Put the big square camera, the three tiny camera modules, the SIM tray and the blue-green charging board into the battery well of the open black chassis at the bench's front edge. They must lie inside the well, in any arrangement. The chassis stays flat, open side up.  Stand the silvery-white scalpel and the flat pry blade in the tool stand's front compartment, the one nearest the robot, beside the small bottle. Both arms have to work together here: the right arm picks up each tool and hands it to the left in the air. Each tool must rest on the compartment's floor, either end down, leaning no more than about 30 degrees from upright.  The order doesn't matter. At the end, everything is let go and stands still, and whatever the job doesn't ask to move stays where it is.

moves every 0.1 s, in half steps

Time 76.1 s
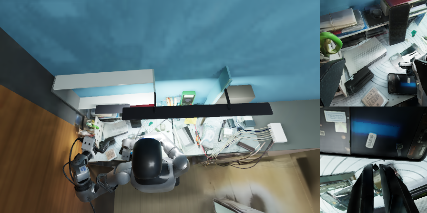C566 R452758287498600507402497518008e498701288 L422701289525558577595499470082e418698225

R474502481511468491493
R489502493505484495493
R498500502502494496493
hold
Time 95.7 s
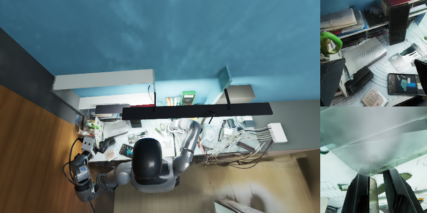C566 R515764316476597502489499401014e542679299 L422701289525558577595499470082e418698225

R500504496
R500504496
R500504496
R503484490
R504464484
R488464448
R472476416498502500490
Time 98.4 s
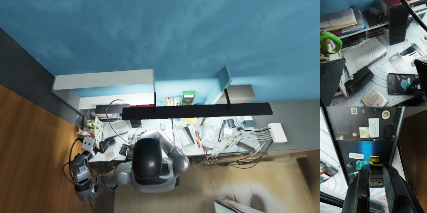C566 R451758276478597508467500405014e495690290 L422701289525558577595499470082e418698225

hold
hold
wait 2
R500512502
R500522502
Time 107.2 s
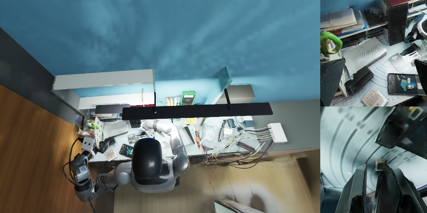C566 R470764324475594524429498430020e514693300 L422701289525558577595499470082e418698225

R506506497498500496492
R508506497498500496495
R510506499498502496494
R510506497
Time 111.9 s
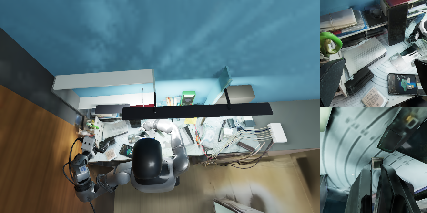C566 R472763323478595523429500430010e515692300 L422701289525558577595499470082e418698225

R498496504
hold
hold
R500498502502500500511
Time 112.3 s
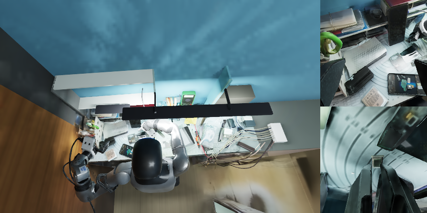C566 R472762323477595523429500430013e515692300 L422701289525558577595499470082e418698225

R500498502502500500511
R498500498500496500506
R499502494496494498500
R500504496498494498500
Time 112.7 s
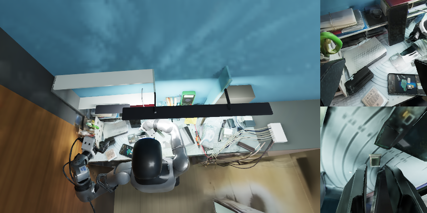C566 R471762323477595522429499429020e514692300 L422701289525558577595499470082e418698225

R502508498
R504508500
R504510502
R504512500
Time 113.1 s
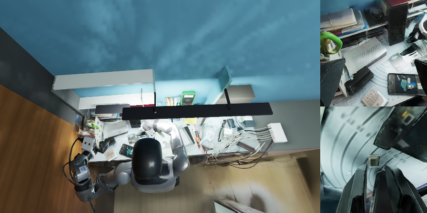C566 R471763323476595521430499429020e514692300 L422701289525558577595499470082e418698225

R506512501
R506512501
R504512500
R504510498
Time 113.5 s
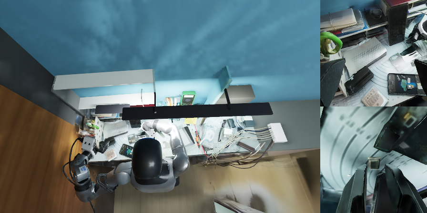C566 R471764323476595521430499429020e514693300 L422701289525558577595499470082e418698225

R506508499
R506506499
R506506499
R506506501
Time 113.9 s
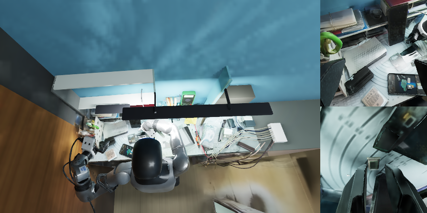C566 R470764323476595521430498428020e514693300 L422701289525558577595499470082e418698225

R506506499
R506506499
R504506498
R506506499
R508506501
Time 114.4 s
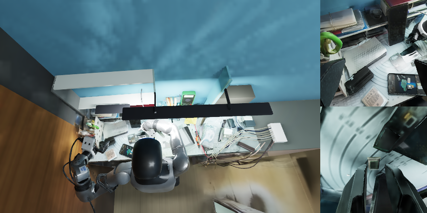C566 R470764323476595522431499428020e514693300 L422701289525558577595499470082e418698225

R508506501498500498487
R506506499498500498487
R504506497498500498494
R502506496
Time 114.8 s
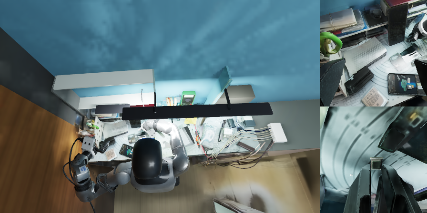C566 R471764324477595522430499428012e514693300 L422701289525558577595499470082e418698225

R503506494
R503506494
R503506494498500498504
R503506494
R503506494
R503506494
R503506494
R503506494
R503506494
R503506494
R504486484498498498500
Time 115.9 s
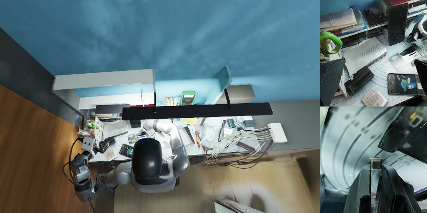C566 R472764324477595522430500428012e514692300 L422701289525558577595499470082e418698225

R507468477
R482466431498484502500
R451472393498470504500
R430484363496458503500
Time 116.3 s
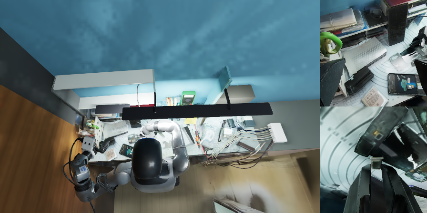C566 R469760312477595520439502421012e515690300 L422701289525558577595499470082e418698225

R427488356498456504500
R430492361498458504500
R435492369498462504500
R451492403498472502500
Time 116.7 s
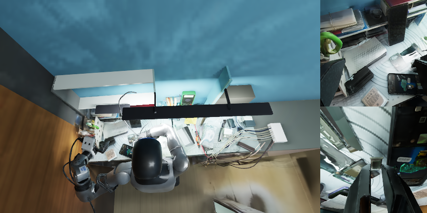C566 R457759288471595513462501407012e506691297 L422701289525558577595499470082e418698225

R466492431498482502500e470516480
R482492466498492502500e489512491
R490494483
R493494495
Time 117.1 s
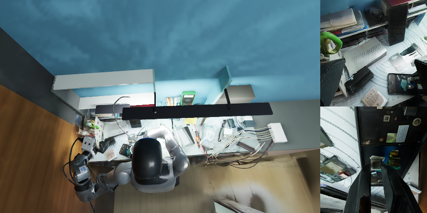C566 R455759282471595511468501405012e503693295 L422701289525558577595499470082e418698225

R495496493
R495496493
R495496493
R497498494
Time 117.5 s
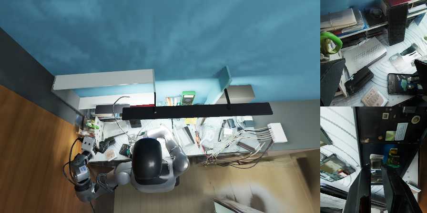C566 R454758282470595510468500405012e503693295 L422701289525558577595499470082e418698225

R498498496
hold
hold
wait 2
R498512500
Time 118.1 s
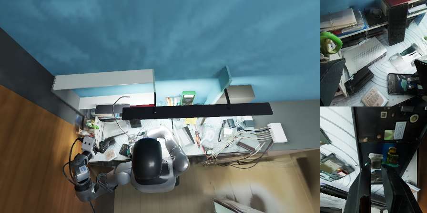C566 R454758282470595510468500405012e503693295 L422701289525558577595499470082e418698225

R498522500
R500524502
R502518504
R502512502
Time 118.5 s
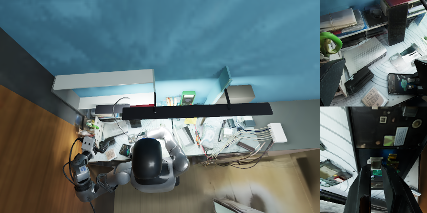C566 R454761281470595510468499405012e503695294 L422701289525558577595499470082e418698225

R502510502
R502508502
R500506500
R500504500500498498514
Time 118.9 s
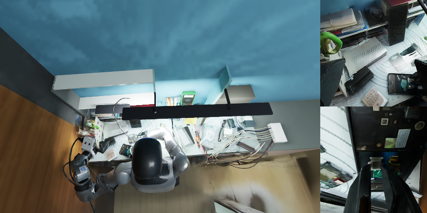C566 R454762281470595510468499405014e502696294 L422701289525558577595499470082e418698225

R502504500500498498508
R504504500
hold
hold
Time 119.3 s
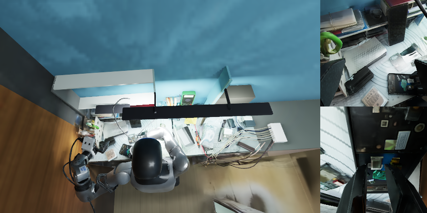C566 R454763281470595509468500405020e502695294 L422701289525558577595499470082e418698225

hold
hold
R504478502
R507458505500502500500
R550462520495514495500
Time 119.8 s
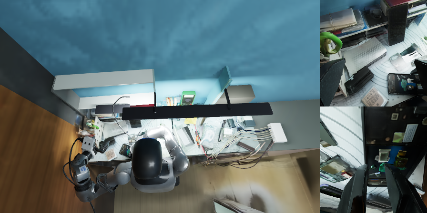C566 R456759284471595512467502406020e505693296 L422701289525558577595499470082e418698225

R589480531489524493500
R621494547487532490511
R629502546485532488511
R635506547486534486507
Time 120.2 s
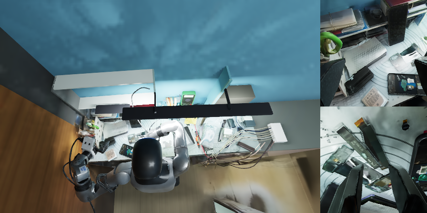C566 R477757296479597514447501415030e523690301 L422701289525558577595499470082e418698225

R635508547486532486500e611490497
R630508544486530486500e600490486
R619506545489528489500
R584502536493520493500
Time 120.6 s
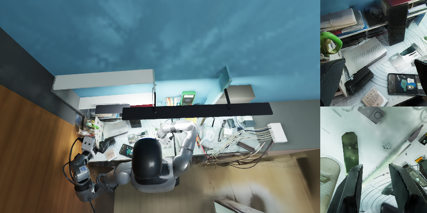C566 R500758306489599510431500428031e540687300 L422701289525558577595499470082e418698225

R563502528495514493500
R533504510495506495500
R518502504
R506500501
